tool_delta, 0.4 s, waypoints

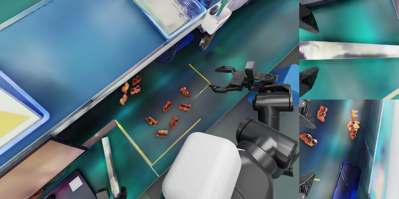R 326 794 359, -73 57 37, 45 -1 89, 92. L -188 980 -219, -11 93 36, 96 0 29, 75. Camera 1007, 0 96 29, 100 0 0

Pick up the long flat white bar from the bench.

L501501510500500501451
